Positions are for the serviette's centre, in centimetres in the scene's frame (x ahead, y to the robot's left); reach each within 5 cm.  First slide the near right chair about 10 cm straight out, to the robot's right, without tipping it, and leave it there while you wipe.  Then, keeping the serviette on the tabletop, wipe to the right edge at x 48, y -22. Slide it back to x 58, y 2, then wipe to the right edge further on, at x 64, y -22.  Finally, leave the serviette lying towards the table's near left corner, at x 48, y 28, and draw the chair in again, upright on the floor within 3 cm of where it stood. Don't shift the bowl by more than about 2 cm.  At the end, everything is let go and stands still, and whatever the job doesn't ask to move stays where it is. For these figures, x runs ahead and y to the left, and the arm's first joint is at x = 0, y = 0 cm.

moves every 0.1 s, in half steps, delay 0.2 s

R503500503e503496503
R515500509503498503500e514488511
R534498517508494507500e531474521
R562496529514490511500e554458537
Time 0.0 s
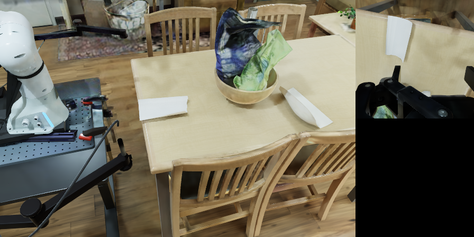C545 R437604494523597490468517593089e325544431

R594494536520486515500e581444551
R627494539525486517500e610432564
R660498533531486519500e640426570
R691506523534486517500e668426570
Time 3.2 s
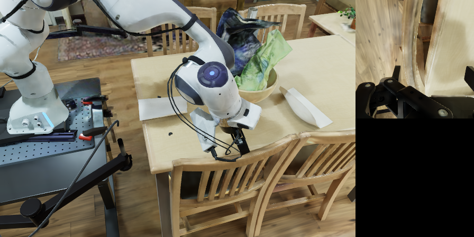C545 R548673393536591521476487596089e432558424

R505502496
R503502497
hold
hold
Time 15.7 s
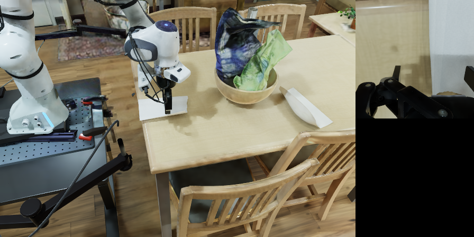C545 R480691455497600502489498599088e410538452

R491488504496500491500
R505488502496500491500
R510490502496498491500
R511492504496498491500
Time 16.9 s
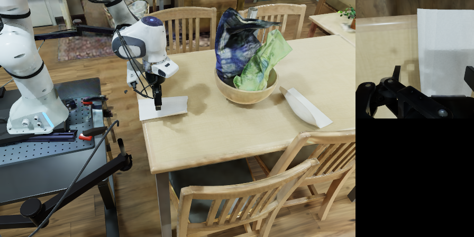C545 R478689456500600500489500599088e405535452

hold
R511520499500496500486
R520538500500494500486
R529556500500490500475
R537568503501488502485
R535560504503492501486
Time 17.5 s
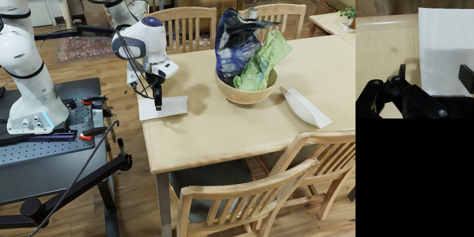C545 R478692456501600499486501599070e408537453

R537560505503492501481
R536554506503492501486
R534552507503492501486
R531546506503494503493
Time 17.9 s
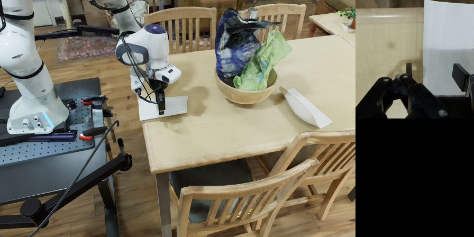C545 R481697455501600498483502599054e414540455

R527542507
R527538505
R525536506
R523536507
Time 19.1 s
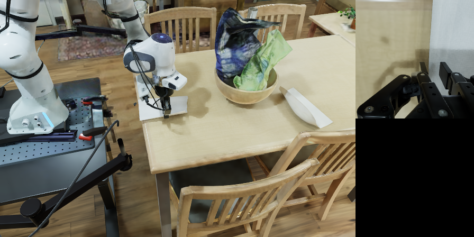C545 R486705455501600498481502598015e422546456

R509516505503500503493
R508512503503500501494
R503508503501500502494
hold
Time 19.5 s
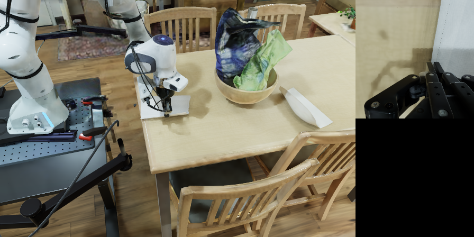C545 R487707456500600500481500598006e423547456

hold
R498496501
R498496501
R496496502
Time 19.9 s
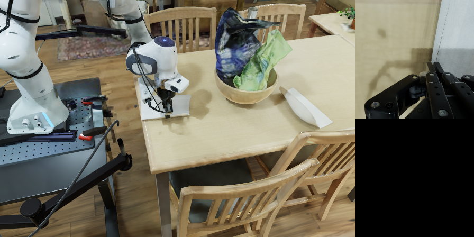C545 R487707456500600500481500598006e424548456

R496496500
R496496500
R496496500
R496496500
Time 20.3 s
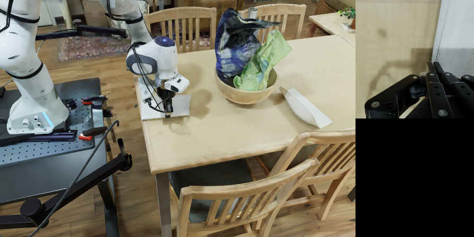C545 R487707456500600500481500598005e424548456

R496496500
R496496500
R496496500
R498496501
hold
R501486497
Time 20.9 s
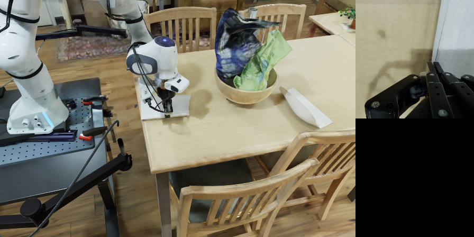C545 R487707456499600500481500598004e424548456

R501476493
R508478474499498498497
R515482456
R522492433499492498497
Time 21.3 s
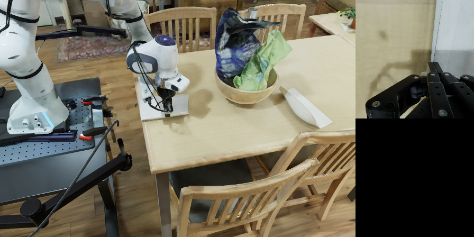C545 R488705456500600500481500598003e423547455

R529500414500490500497
R533506408500490500497
R540508405500490500498
R543510406498488501498
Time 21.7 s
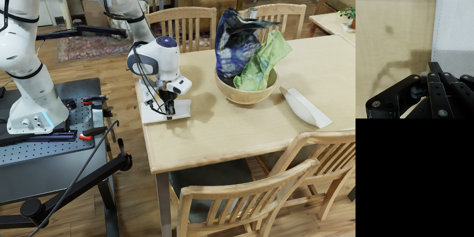C545 R491703445500600500479500598002e423547451

R542514413498488501498
R543516412498486501498
R544518408498486501498
R543518410498488501498
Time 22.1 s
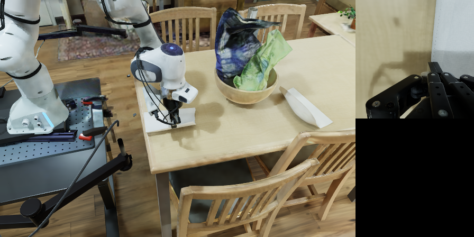C545 R495702434501600501476499597002e425547446

R543518406498488501498
R545520405498486501498
R543520410498486501498
R541520417498488501498
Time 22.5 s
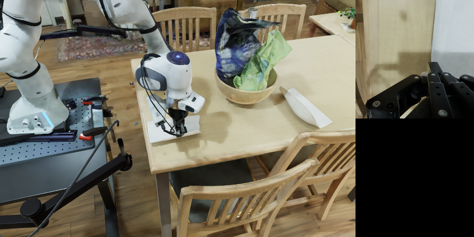C545 R500702421501600501473499596002e427550441

R538520425498488501498
R533520441498490501498
R529522452498490501498
R523522487499492503498
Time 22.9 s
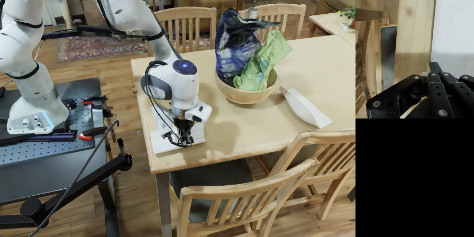C545 R505702410501600501469500595002e430552436

R519520518499494503498
R518520553498494501498
R517518576
R517518591
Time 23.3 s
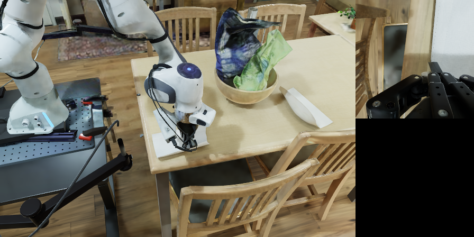C545 R506703411500600502467499594001e431553436

R512518569
R509516568
R507516567
R508516575
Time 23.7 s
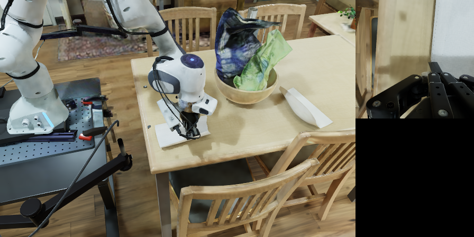C545 R509703426500600502466498594001e431553442

R505516559
R506516566
R507516567
R509516577
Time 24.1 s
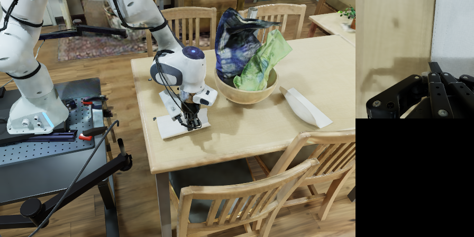C545 R510703437500600502466498594001e431553447

R508516560
R510516566
R514516569
R518516578
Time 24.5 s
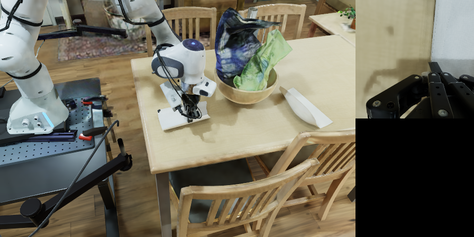C545 R510703448500600502466498594001e431553452

R517518562
R517518567
R518520569
R520520579
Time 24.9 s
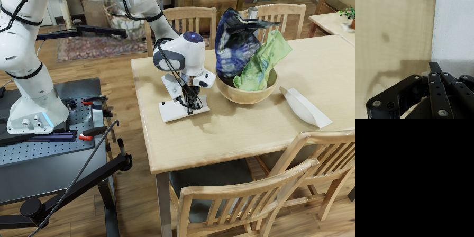C545 R511702460500600502466499594001e430554456

R517520562
R517520561
R517520556
R517520547
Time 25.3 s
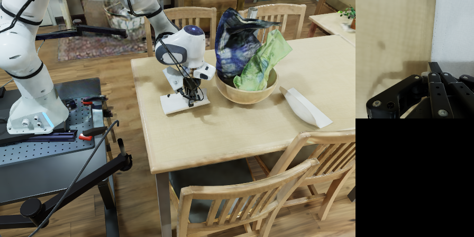C545 R512702470500600502466498594001e430555460

R516520541
R523520507
R529520476
R541520442
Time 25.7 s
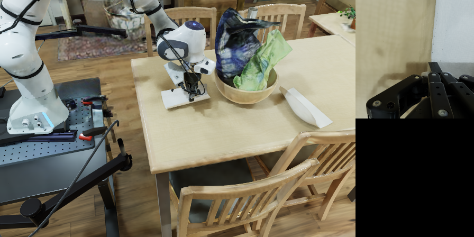C545 R513702477500600502466498594001e431556463

R550520416
R556520402
R559522398
R560522400496496502499
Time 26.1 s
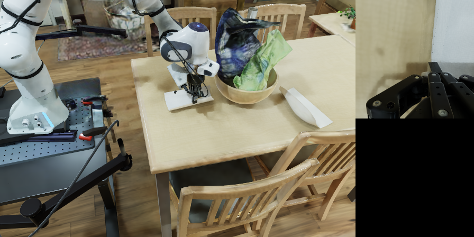C545 R519702467500600502468499595001e433558459

R557522404496494502499
R558524405496494502499
R558524405496494500499
R559524403496496500499
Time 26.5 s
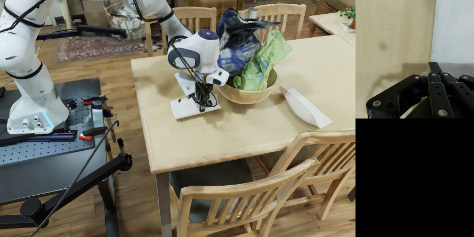C545 R525702456500600502468498595001e436560455

R559524403496496500499
R558526401496494502499
R558526401496494502499
R560526400496494502499
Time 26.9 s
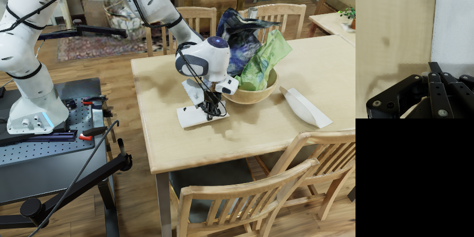C545 R532702443500600502468499595001e439564449

R560526400
R560528400
R556528406
R552530412
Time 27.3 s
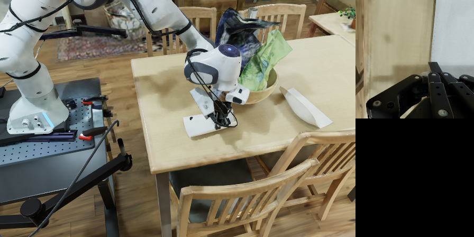C545 R540701429500600502468498595001e443569443

R544530427
R537530441
R515528475
R497528503
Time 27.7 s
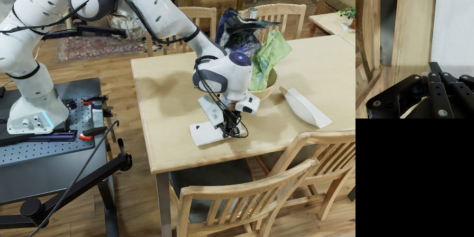C545 R545702420500600502468498595001e445573440

R475526536
R460524558
R446520571
R452514555
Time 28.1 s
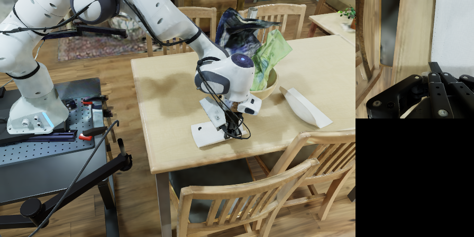C545 R544703424499600502466497594001e445574441

R448508555496502495499
R443506554496502495499
R438506561496502495499
R448506550496502495499
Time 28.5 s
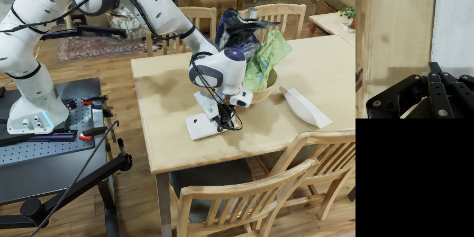C545 R537704436498600502465498594001e443570446

R448504555496502495499
R445504558496502495499
R442506566496502495499
R451506551498502495499
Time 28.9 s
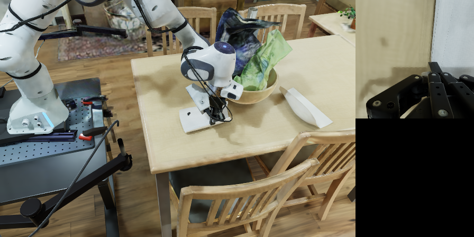C545 R531704446498600501465498594001e440565451

R451506556498502495499
R449504556498502495499
R444504565498502495499
R453504552498502495499
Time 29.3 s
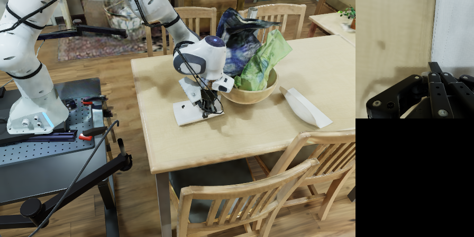C545 R525704454497600501466498594001e437562454

R451504557498500495499
R450504560498500495499
R445504567498502495499
R456504553497502493499
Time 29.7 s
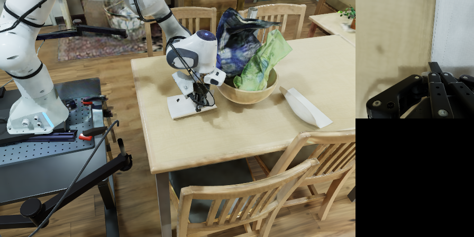C545 R517704466497600501466498594001e434559459

R455502556497502493499
R453502556497500493499
R448502563498500495499
R457502550498500495499
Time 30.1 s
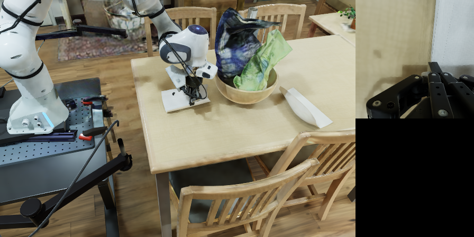C545 R512704475497600501466498594001e431557463

R457502555498500495499
R456504557497502493499
R451504566499502492499
R460504551499500492499
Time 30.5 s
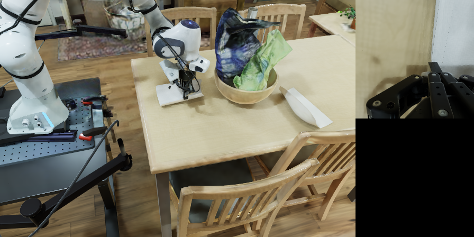C545 R505704484497600501466498594001e428555467

R457504555499500494499
R456502557499500494499
R453502565499500494499
R462502552499500494499
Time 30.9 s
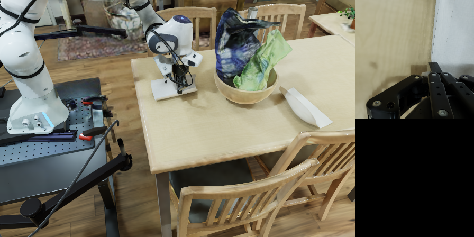C545 R499705494497600501466498594001e425554471

R460502556499500494499
R459502558499500494499
R454504567499502494499
R463504554499500492499
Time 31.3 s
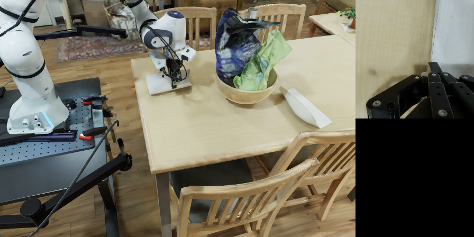C545 R493704504497600501466498594001e422553475

R460504558499500492499
R459504558499500492499
R458504561499500494499
R466502551499500494499
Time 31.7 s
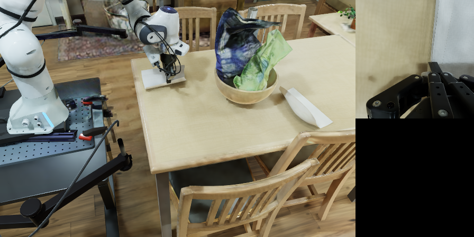C545 R486704514497600500466499594001e419553479

R470502545499500494499
R475502538499500494499
R477504532499500494499
R482504528499500494499
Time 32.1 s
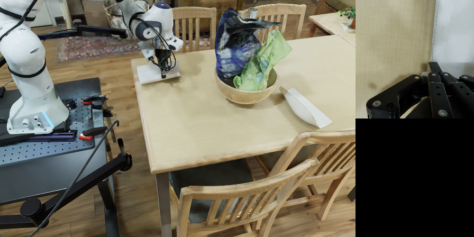C545 R480704523497600500466499594001e416553482

R485504525499500494499
R489504520499500494499
R492504517499500494499
R495504513
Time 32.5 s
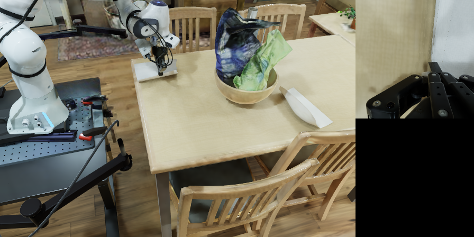C545 R477704527497600500466499594001e415553484

R496504515
R496504515
R499504512
R503504507
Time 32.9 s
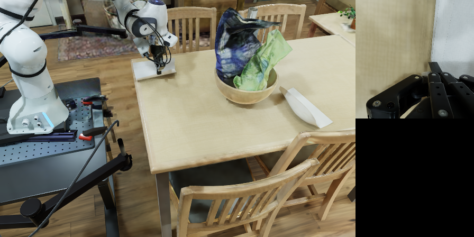C545 R475704530498600500466499594001e414553485

R506504504
R509504500
R509504500
R509506500
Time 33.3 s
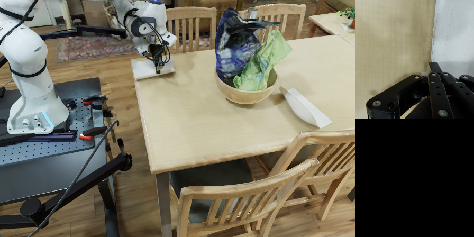C545 R474704531498600500466499594001e413553485

R508506499
R504506498
R501508497
R500508496
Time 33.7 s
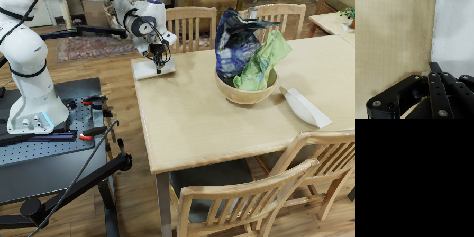C545 R476704531500600499466501594001e413553485

R498506496
R499506498
hold
hold
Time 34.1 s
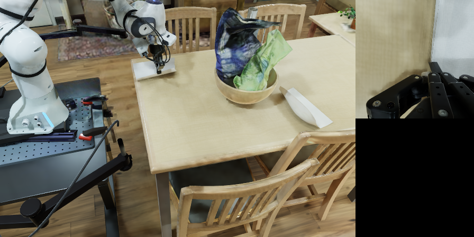C545 R475705530500600499466501594001e413553485

hold
hold
R501496502500500500540
R501494502500500500540
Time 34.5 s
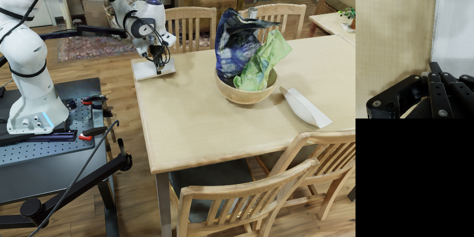C545 R475705530500600500466500594001e414553485

R503486501500500500540
R503478501500500500540
R500446500500500500540
R498416496500500500540
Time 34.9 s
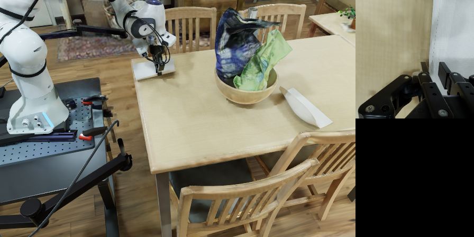C545 R475705530500600500466500594031e413552485

R506382469501500502540
R511360438497502503540
R517374411497502503531
R520398399498500505522
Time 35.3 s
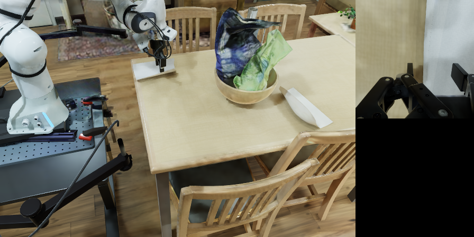C545 R478694530502600501466500594067e410548481

R516424396498498505512
R505450419496496506500
R506462422496496506500
R509466423498494505500
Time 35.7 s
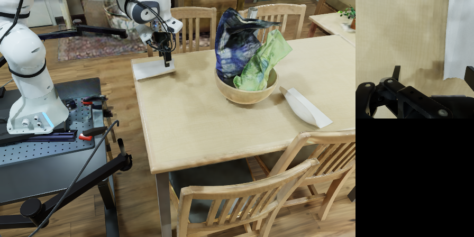C545 R484682517503600501468500595089e407541472

R518466415498494505500
R512468426498496505500
R515468423498496505500
R516470420499496507500
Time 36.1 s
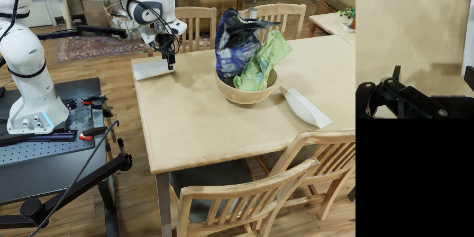C545 R489680507503600500468501595088e406539467

R520472414499496507500
R513474428501496506500
R516474429502496504500
R518474428504496500500
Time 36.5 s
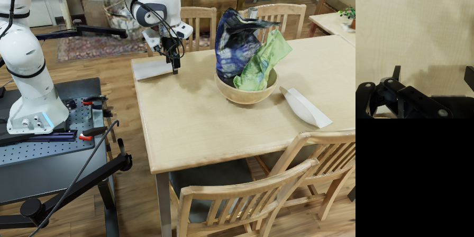C545 R494678495502600499468501595088e407538464

R523474419506498499500
R516478433506498499500
R518478434508500499500
R521480435509500496500
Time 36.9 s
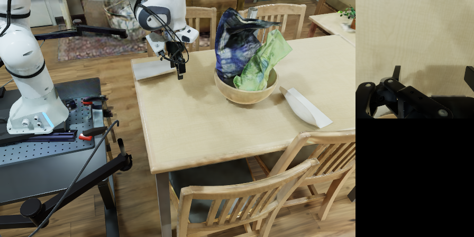C545 R499676484503600499468502595088e408538460

R528480430511500495500
R522482442509500496500
R525482438509500496500
R528482437511500495500
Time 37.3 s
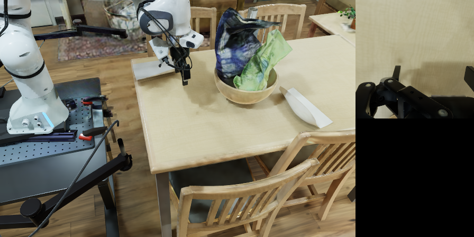C545 R503675473505600501469501595088e408538457

R536480429512500492500
R532482444510498493500
R534482440508498494500
R539484441510500493500
